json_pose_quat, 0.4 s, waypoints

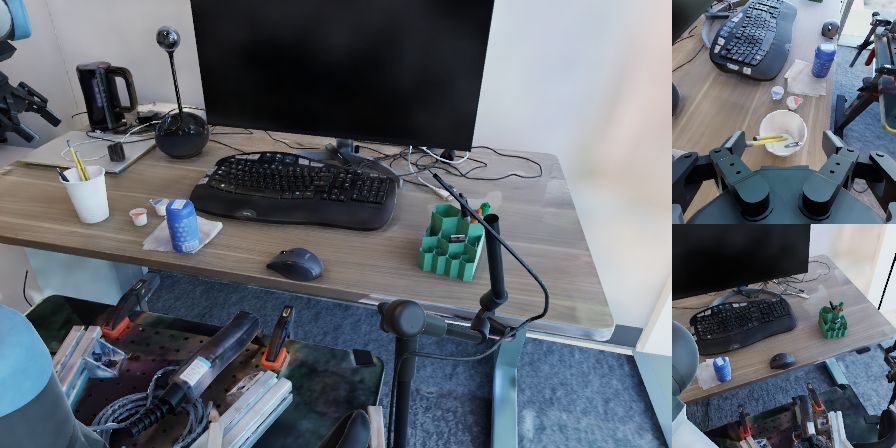R 561 473 206, 20 -64 -74, -96 -28 -2, 85. Camera -167 -359 561, 82 24 -53, 28 -96 0
{"arm": {"position": [0.561, 0.473, 0.206], "rotation": [0.208, 0.746, -0.561, 0.292], "gripper": 0.085}}

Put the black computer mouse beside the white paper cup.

{"arm": {"position": [0.624, 0.289, 0.149], "rotation": [0.207, 0.734, -0.627, 0.160]}}
